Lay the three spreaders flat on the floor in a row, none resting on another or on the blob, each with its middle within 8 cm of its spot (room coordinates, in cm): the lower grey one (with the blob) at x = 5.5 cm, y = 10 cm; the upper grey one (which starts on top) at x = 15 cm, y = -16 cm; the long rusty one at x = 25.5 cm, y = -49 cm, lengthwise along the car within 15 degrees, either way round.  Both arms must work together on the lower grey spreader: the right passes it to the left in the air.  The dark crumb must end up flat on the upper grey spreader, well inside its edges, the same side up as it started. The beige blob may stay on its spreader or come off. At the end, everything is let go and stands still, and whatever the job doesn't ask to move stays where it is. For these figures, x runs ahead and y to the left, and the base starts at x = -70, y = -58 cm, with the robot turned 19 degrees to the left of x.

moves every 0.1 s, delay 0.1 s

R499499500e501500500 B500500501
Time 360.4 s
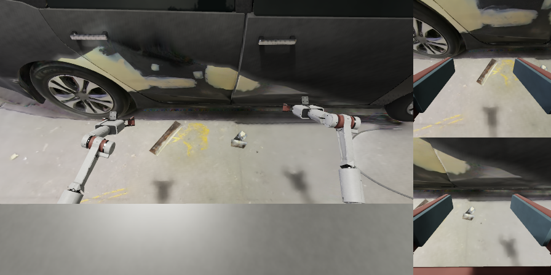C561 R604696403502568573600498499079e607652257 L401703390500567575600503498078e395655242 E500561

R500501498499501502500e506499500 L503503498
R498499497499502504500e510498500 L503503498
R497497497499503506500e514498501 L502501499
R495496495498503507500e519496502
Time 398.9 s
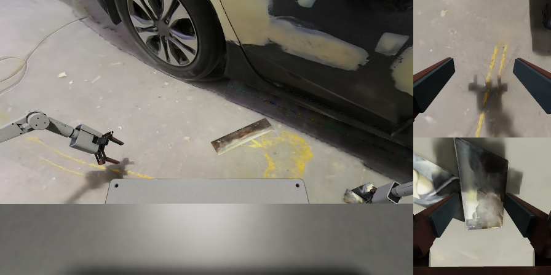C561 R679736295499600500432500427073e681601226 L412693337550587500500501400078e326599266 E500561

hold
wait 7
R500502499
R500504499500499500500
R500505499
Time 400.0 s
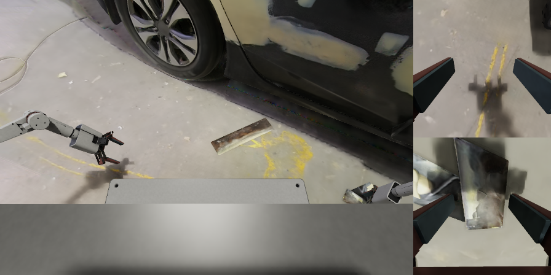C561 R680736295499600500432500426074e681601226 L412693337550587500500501400078e326599266 E500561

R500504499500498499500
R500504499
R500504499
R500504500
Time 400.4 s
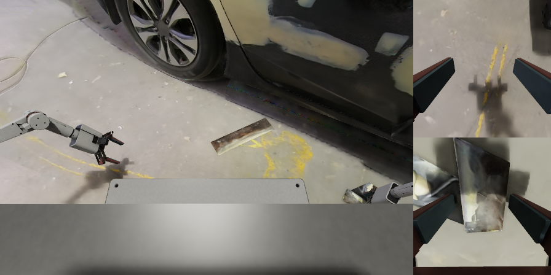C561 R680738295500600500434500425074e681602226 L412693337550587500500501400078e326599266 E500561

R500505500
R499505500
R500504500
R500504500
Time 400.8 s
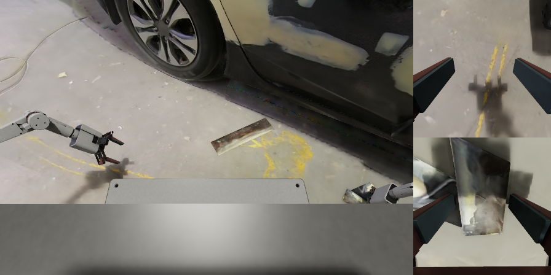C561 R680739294500600500434500425074e680603227 L412693337550587500500501400078e326599266 E500561

R500504500
R500504500
R500504500
R500500500
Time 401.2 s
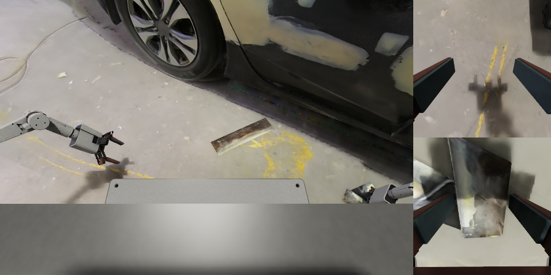C561 R679741294500600500433500425076e680603227 L412693337550587500500501400078e326599266 E500561

R500500500
hold
R500500500
R500499499
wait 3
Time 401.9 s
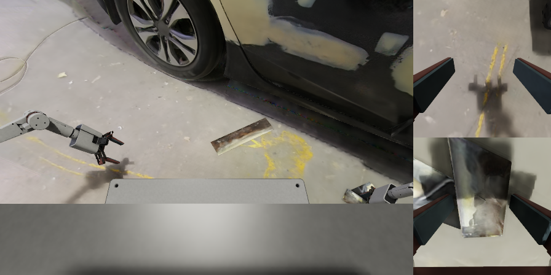C561 R679740294500600500434500425077e680603227 L412693337550587500500501400078e326599266 E500561

hold
R500500500500500500495
R500499500500500500495
R500499500500500500493
hold
R499500500500500500460
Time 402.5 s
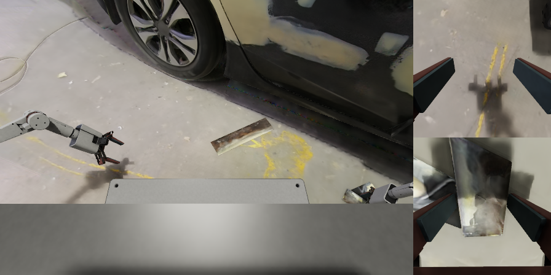C561 R680740295500600501434501425070e680603227 L412693337550587500500501400078e326599266 E500561

R499500500500500500460
R500500500500500500460
R500500500500500500460
R500500500500500500460
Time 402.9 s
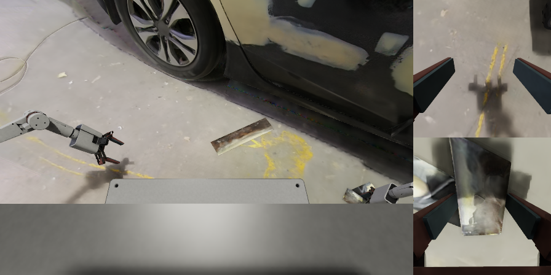C561 R680740295500600501434501425067e680603227 L412693337550587500500501400078e326599266 E500561

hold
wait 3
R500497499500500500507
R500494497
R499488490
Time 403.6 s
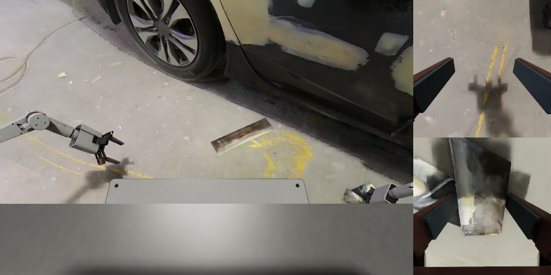C561 R679739294500600500434500425067e681600225 L412693337550587500500501400078e326599266 E500561

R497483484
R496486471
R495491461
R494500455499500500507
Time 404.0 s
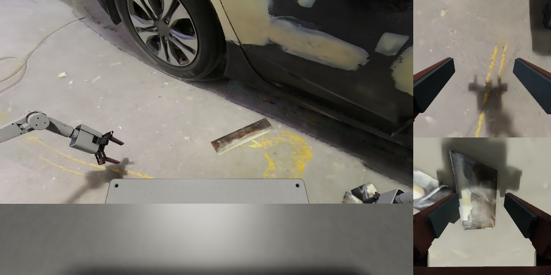C561 R677733286500600501434501425064e684594221 L412693337550587500500501400078e326599266 E500561

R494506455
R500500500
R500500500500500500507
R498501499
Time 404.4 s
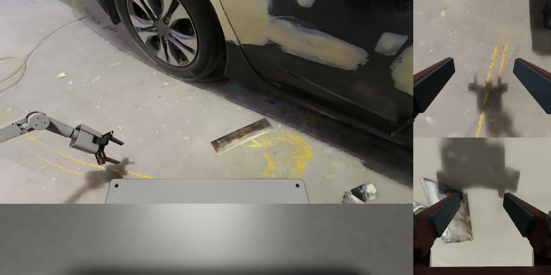C561 R676733276500600500434500425062e686588216 L412693337550587501500501400078e326599266 E500561

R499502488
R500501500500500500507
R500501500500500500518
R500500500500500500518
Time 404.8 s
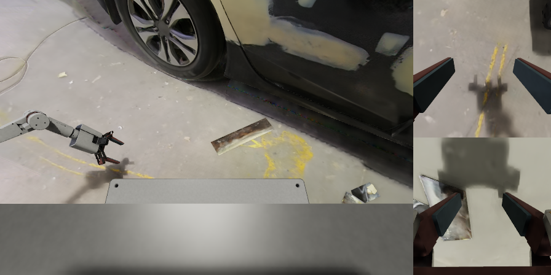C561 R675734273499600500434500425063e686588216 L412693337550587500500501400078e326599266 E500561

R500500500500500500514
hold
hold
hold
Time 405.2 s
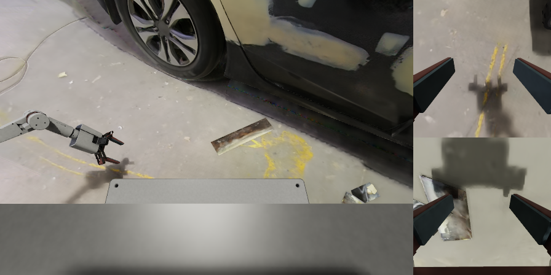C561 R675734273499600500434500425077e686587216 L412693337550587500500501400078e326599266 E500561

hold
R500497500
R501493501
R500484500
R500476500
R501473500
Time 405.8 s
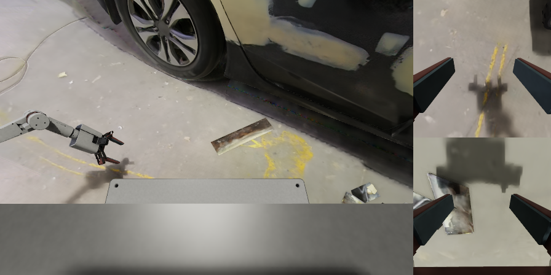C561 R675727274499600501433500425077e687582215 L412693337550587500500501400078e326599266 E500561

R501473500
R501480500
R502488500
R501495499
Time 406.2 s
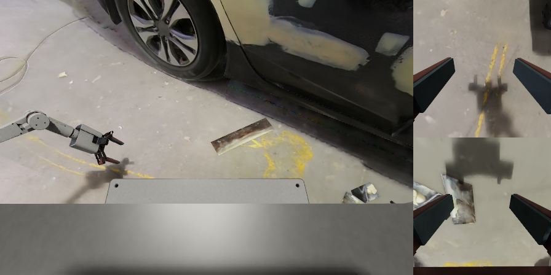C561 R675719274499600501434500425077e690575215 L412693337550587500500501400078e326599266 E500561

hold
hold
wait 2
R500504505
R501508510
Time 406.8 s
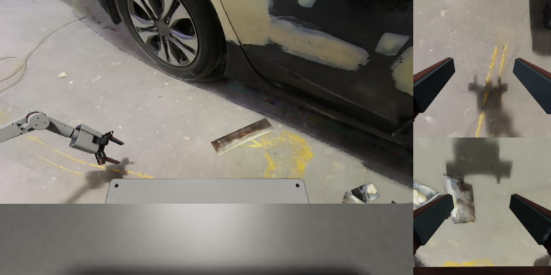C561 R676719274500600500433500425077e689577215 L412693337550587500500501400078e326599266 E500561

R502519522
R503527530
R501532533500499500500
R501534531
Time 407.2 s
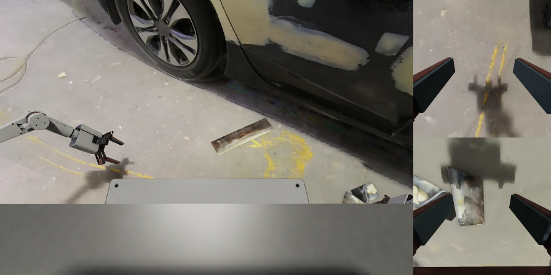C561 R678729285500600500434500425077e686588219 L412693337550587500500501400078e326599266 E500561

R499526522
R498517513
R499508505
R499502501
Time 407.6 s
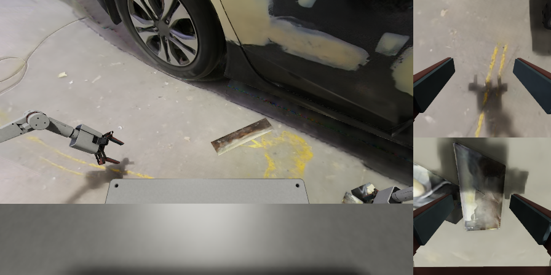C561 R677736291500600500434500425077e682599223 L412693337550587501500501400078e326599266 E500561

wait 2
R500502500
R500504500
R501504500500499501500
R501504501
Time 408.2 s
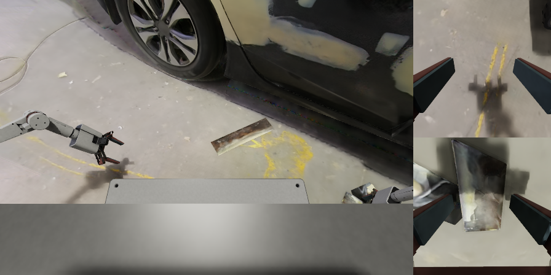C561 R678737291499600500435500424077e681600224 L412693337550587501500501400078e326599266 E500561

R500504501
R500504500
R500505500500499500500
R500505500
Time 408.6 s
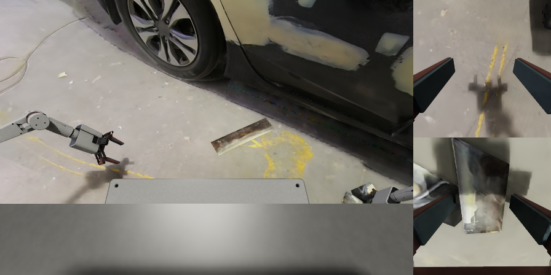C561 R678738291499600500435499424077e681601224 L412693337550587501500501400078e326599266 E500561

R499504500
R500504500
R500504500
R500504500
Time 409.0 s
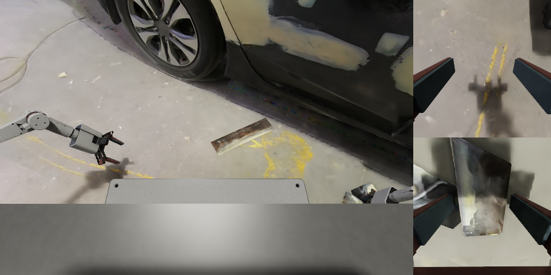C561 R678740291499600500435499424077e680602225 L412693337550587501500501400078e326599266 E500561

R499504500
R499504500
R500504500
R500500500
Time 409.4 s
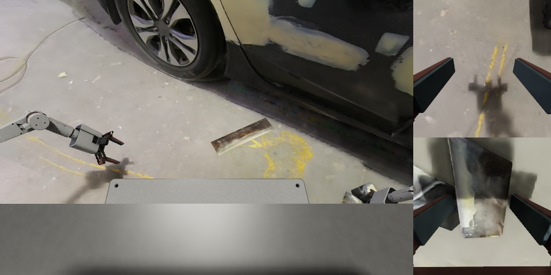C561 R678741291499600500435499424079e680602225 L412693338550587500500501400078e326599266 E500561

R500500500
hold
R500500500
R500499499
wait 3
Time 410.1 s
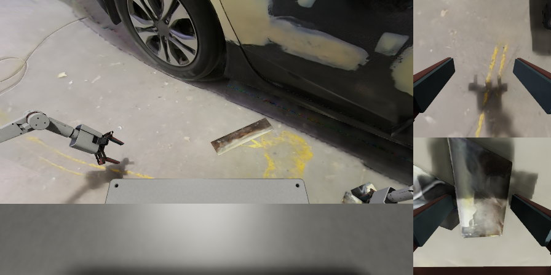C561 R677741291499600500436499424079e680602225 L412693337550587501500501400078e326599266 E500561

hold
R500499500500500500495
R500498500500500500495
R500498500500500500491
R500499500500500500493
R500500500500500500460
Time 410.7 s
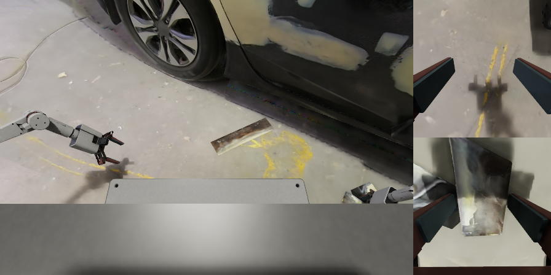C561 R678740292499600500436500423070e680602225 L412693337550587500500501400078e326599266 E500561

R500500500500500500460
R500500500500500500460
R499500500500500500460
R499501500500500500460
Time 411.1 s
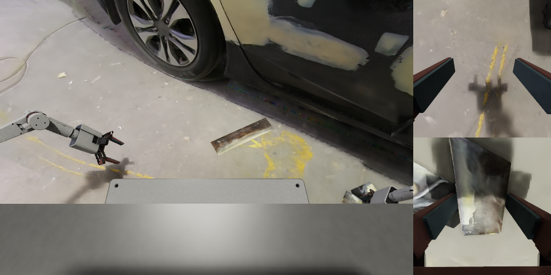C561 R678739292499600501436500423067e680602225 L412693337550587501500501400078e326599266 E500561

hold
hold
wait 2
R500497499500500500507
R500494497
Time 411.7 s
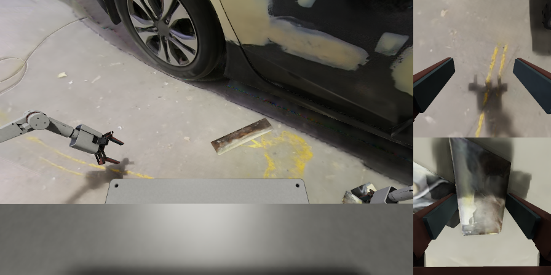C561 R677739291499600501436500423067e681600224 L412693337550587501500501400078e326599266 E500561

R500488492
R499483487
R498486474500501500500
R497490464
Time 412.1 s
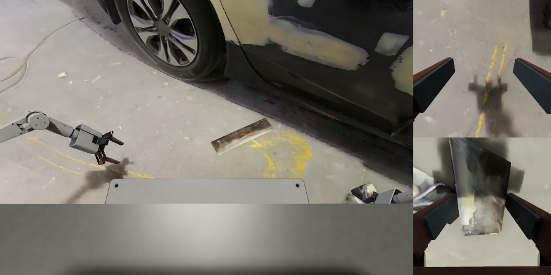C561 R676733286499600501435500424068e683594220 L412693337550587501500501400078e326599266 E500561

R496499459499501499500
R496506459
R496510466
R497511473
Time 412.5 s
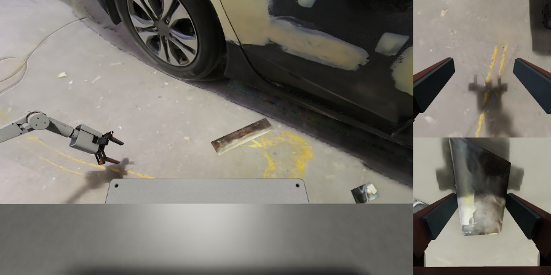C561 R675735270500600500434500425068e685587215 L412693337550587500500501400078e326599266 E500561

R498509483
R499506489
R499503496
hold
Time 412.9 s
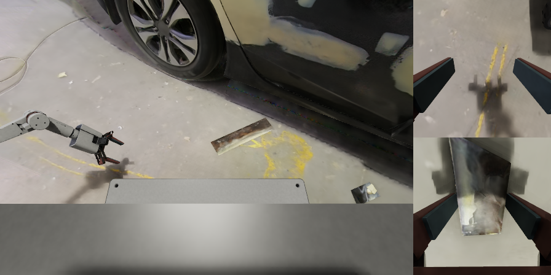C561 R674737265500600500434500425068e685586213 L412693337550587500500501400078e326599266 E500561

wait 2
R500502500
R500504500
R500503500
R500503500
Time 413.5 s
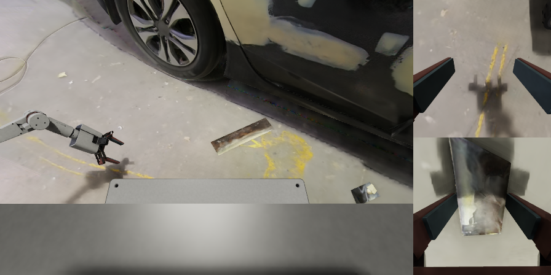C561 R674738265500600500434500425068e685587213 L412693337550587500500501400078e326599266 E500561

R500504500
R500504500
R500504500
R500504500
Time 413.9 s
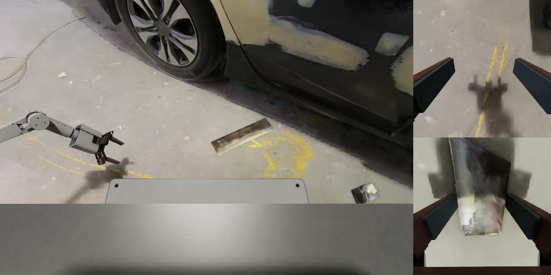C561 R674739265500600500434500425068e685588213 L412693337550587500500501400078e326599266 E500561

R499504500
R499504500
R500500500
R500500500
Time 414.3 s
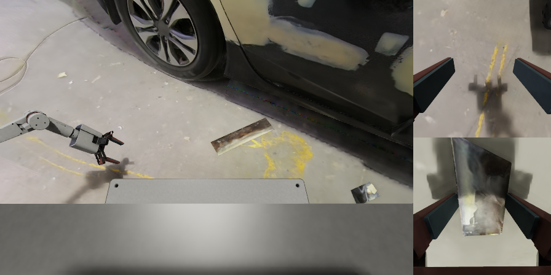C561 R674740265500600500434500425066e684589213 L412693337550587500500501400078e326599266 E500561

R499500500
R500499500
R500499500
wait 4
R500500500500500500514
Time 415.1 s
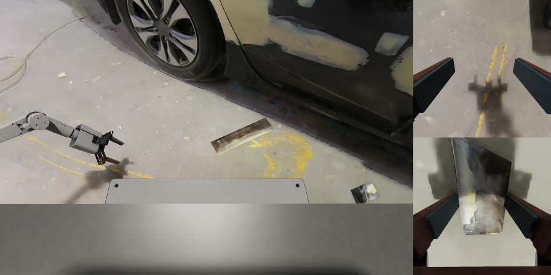C561 R674740265500600500434500425065e685589213 L412693337550587500500501400078e326599266 E500561

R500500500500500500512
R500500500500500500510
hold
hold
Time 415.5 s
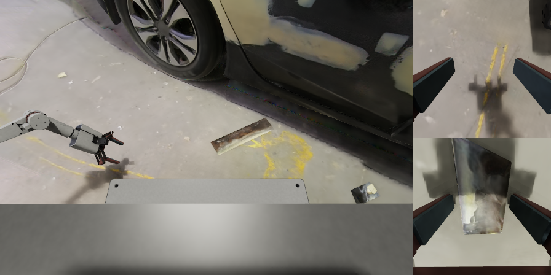C561 R674739265500600500434500425076e685588213 L412693337550587500500501400078e326599266 E500561

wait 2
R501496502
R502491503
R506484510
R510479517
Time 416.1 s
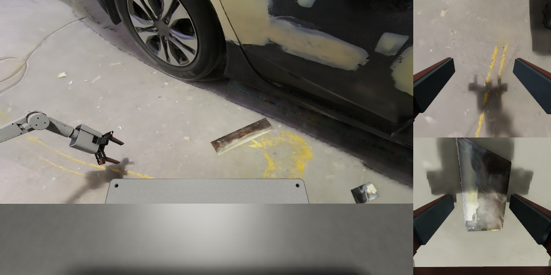C561 R675736266499600499434499425076e685587214 L412693337550587500500501400078e326599266 E500561

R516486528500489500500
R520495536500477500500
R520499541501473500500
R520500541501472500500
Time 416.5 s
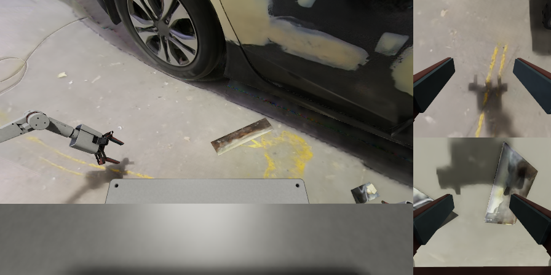C561 R683732279500600499459499409076e686589218 L412693337550587500500501400078e326599266 E500561

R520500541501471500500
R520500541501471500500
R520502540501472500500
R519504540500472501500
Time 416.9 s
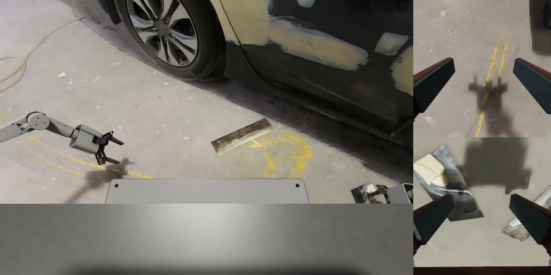C561 R692732295500600500503500400076e683597227 L412693337550587501500501400078e326599266 E500561

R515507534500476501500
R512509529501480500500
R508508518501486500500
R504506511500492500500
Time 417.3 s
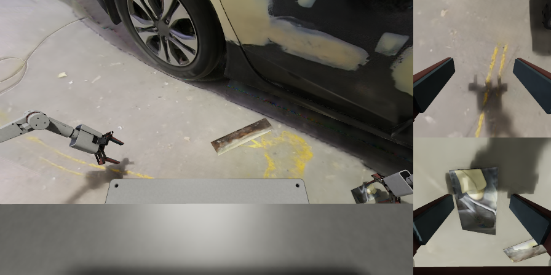C561 R697735307500600500533500406076e680604236 L412693337550587501500501400078e326599266 E500561

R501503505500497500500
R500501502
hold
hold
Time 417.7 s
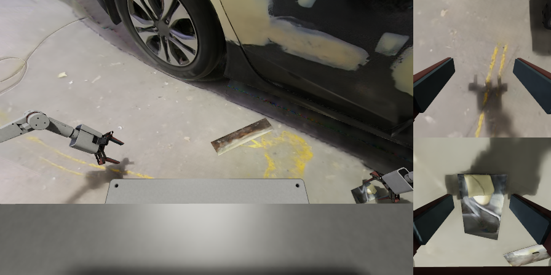C561 R698735308500600500536500407076e679605238 L412693337550587501500501400078e326599266 E500561

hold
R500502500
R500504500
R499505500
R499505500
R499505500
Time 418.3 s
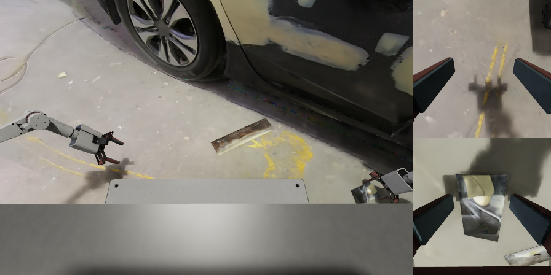C561 R698737308500600500536500407076e679606238 L412693337550587501500501400078e326599266 E500561

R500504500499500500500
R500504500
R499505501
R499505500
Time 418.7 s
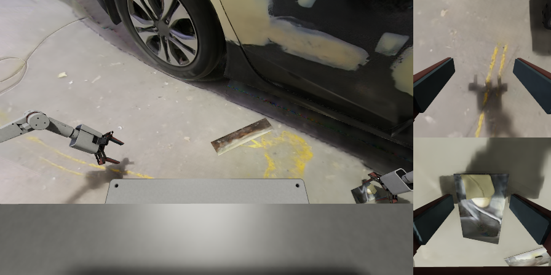C561 R697738308499600499536500407076e678607239 L412693337550587501500501400078e326599266 E500561

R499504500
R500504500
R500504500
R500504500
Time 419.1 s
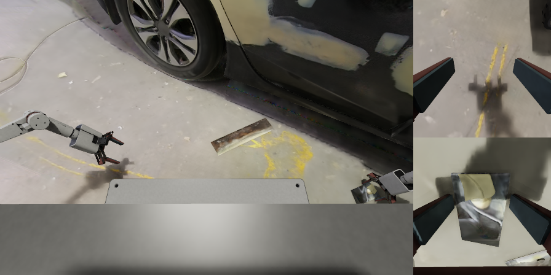C561 R697740308500600499536499407076e677608240 L412693337550587501500501400078e326599266 E500561

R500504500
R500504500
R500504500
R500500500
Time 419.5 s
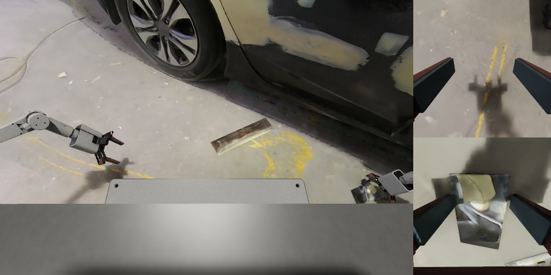C561 R698741308499600499536499407079e677609241 L412693338550587500500501400078e326599266 E500561

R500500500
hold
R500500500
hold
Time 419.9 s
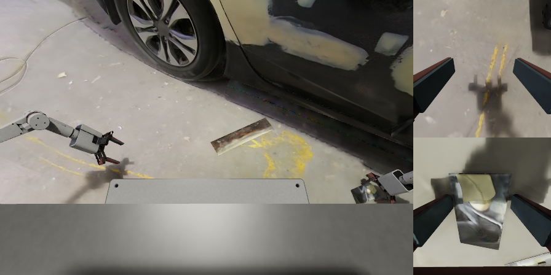C561 R697741308499600499536499407079e677609241 L412693337550587501500501400078e326599266 E500561

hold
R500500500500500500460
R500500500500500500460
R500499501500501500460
